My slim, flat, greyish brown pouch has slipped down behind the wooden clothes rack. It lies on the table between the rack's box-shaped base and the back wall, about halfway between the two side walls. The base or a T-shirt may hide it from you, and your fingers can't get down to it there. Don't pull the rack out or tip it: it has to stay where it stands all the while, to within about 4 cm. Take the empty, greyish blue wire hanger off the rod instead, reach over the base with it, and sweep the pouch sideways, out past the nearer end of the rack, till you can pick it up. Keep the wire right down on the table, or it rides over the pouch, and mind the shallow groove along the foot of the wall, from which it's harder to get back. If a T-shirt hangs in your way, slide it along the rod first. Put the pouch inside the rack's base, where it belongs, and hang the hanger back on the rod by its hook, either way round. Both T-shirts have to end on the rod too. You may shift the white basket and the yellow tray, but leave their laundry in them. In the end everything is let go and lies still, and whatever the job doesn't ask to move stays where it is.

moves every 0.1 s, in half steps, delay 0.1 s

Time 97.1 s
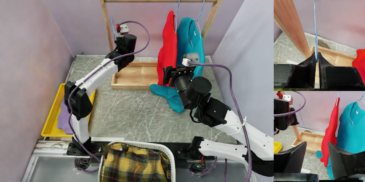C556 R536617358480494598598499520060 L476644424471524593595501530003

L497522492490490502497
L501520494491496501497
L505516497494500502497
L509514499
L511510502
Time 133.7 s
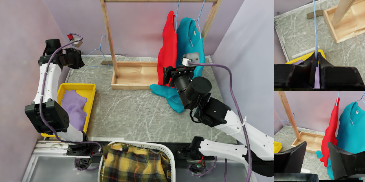C556 R536617358480494598598499520060 L421658404531556577593499463003

L497448597544474489497
L499448610546476492497
L498448599544480496497
L496444593547482497497
L492438583551484496497
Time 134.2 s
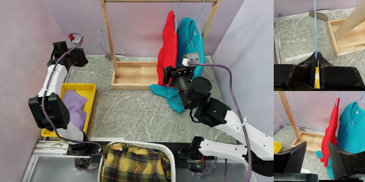C556 R536617358480494598598499520060 L422663416526549583596493474003

L493432571558486496497
L496426564563490495497
L498428557567492498497
L496432554565492499497
L495440545557494502497
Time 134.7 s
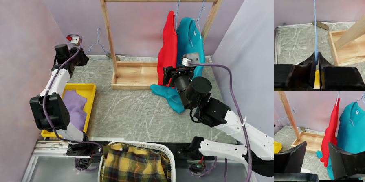C556 R536617358480494598598499520060 L422660420524530593597491478004

L495448538547494501497
L493454532533498506497
L491460528523500508497
L489456530513508515497
L486452532508514521497
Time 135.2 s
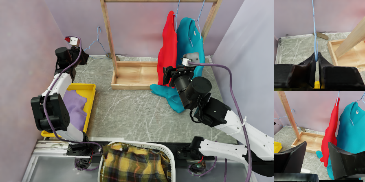C556 R536617358480494598598499520060 L422657423525518595597493476003

L488446535501524529497
L487446531494530533497
L488446525492532537497
L493444525493536539497
L496448522498532536497
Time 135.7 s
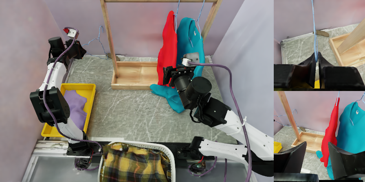C556 R536617358480494598598499520060 L419652428535531588593501462003

L501454519498532533497
L500462510504522524497
L502468503507514517497
L503474498508508511497
L502472499508504509497
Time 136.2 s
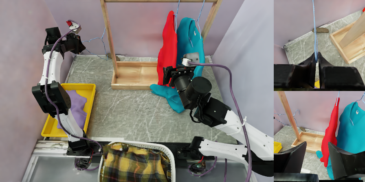C556 R536617358480494598598499520060 L419650430543539581586509450003

L503470500510504508497
L501468502511502505497
L501468502511502505497
L500470503511502505497
L501470504511500505497
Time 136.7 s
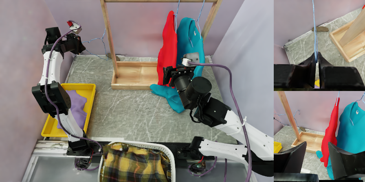C556 R536617358480494598598499520060 L419649429543541581586510449003

L497472507511500505497
L497474507511500502497
L496476508509500503497
L497482507508500501497
L501484504508500501497
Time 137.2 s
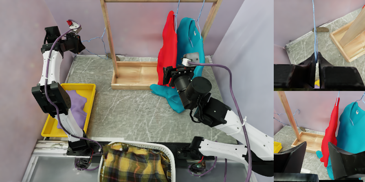C556 R536617358480494598598499520060 L419647430543539581585512449003

L500488503
L501494502
hold
L502502496
L499502496
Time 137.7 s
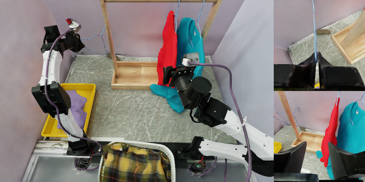C556 R536617358480494598598499520060 L419646431543537583585514450003

L499502496
L499502496
L502502496
L502502496
hold
hold
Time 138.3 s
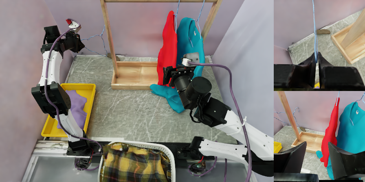C556 R536617358480494598598499520060 L419646430543537583585514450003

hold
L503492493496498498497
L502480486497496495497
L507466483499492488497
L511448480503486483497
L519448482507478475497
L521460485510472469497
L529488489507468461497
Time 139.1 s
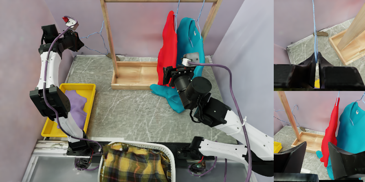C556 R536617358480494598598499520060 L422639426540531586589507456003

L528500495505466458497
L530510501502464457497
L531512505500464458497
L540518511498466462497
L546524517495468465497
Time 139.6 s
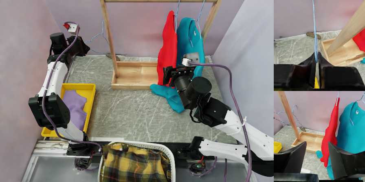C556 R536617358480494598598499520060 L430645422533526591594484471003

L549534522492474471497
L547544526490480478497
L533548523486486488497
L523556523482492495497
L510558525478494500497
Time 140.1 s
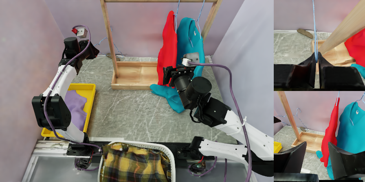C556 R536617358480494598598499520060 L441650422530527591593471478003

L504562524473498504497
L500544522476498504497
L499518520483500504497
L496518515488498504497
L496520515491498504497
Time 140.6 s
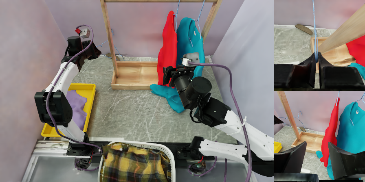C556 R536617358480494598598499520060 L442654424530535589593470480003

L489522512491496504497
L484522511491494504497
L472522505491490504497
L462524502489488505497
L449522497489484505497
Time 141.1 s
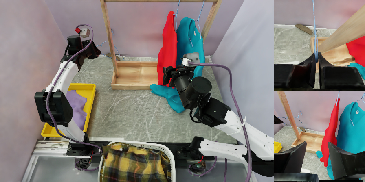C556 R536617358480494598598499520060 L442653424530535589593470480003

L437522490486482505497
L428520484487480506497
L426520481487480506497
L429520481489480508497
L427522483489482508497
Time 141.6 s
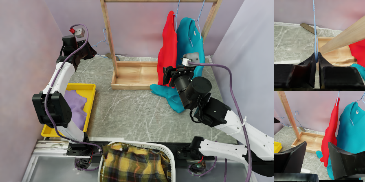C556 R536617358480494598598499520060 L434652422524536590594469487003

L425526487490482510497
L424528489490482510497
L432530494491484511497
L437528497491486511497
L440530498491486511497
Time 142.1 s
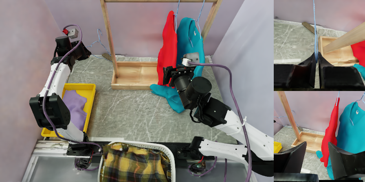C556 R536617358480494598598499520060 L427652420521537591595469491003

L440528498490486514497
L440528498490486514497
L446528499490486514497
L443528498490484514497
L440528501490484514497
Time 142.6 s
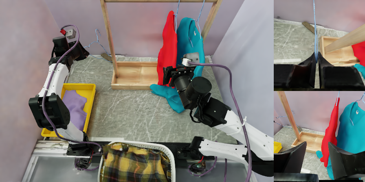C556 R536617358480494598598499520060 L425652420521537591595469491003

L441528500490484514497
L442526501490484514497
L447526501491484516497
L450526501491484516497
L451526503490484514497
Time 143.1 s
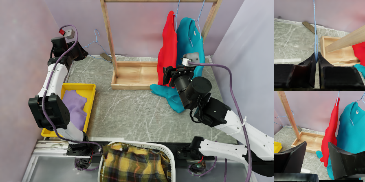C556 R536617358480494598598499520060 L423652420520537591595469492003

L451526503490484514497
L452526502492484513497
L455524502492484513497
L463524504492486510497
L471522503492486510497
L473522504493488507497
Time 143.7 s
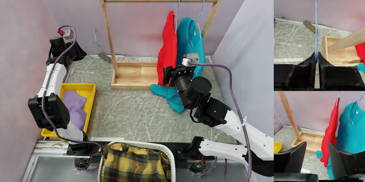C556 R536617358480494598598499520060 L420652419517538591596472493003

L479522505493488505497
L485522503494492502497
L490522502494492502497
L490520502494494502497
L491520501494494502497
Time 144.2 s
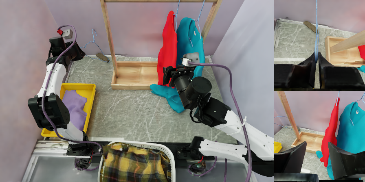C556 R536617358480494598598499520060 L418652420515539591596474496004

L491518501496494501497
L493514500496496501497
L497512500
L512510496497504495497
L528504495499512491497
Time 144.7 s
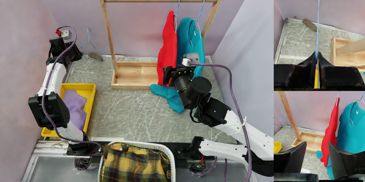C556 R536617358480494598598499520060 L412655421504541591598479505004

L537498494499514488497
L537496494501514487497
L535496495501514487497
L535494495502514489497
L532492497503514491497
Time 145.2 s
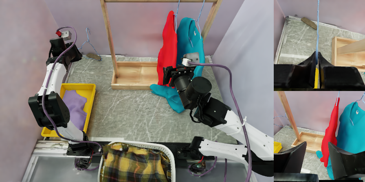C556 R536617358480494598598499520060 L413656420505543590598478505003

L528490498504512492497
L526486499504510492497
L522482500505510494497
L516480501507506495497
L509480503506504498497
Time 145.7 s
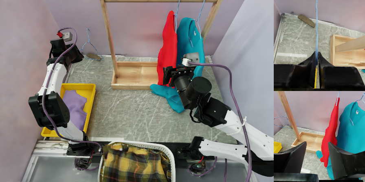C556 R536617358480494598598499520060 L415658419510544589597475502003

L505478504507502500497
L501478504508500501497
L499478506507500503497
L496478505507498503497
L496478505507498503497
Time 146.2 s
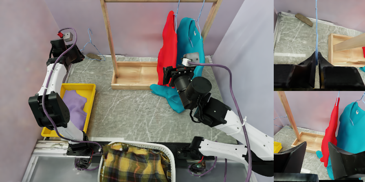C556 R536617358480494598598499520060 L416658419511544589597474501003

L496478505507498503497
L501472504507492503497
L505466504506486501497
L518462505507476500497
L526458506509466499497
L533468506509456496497
L536478509508450494497
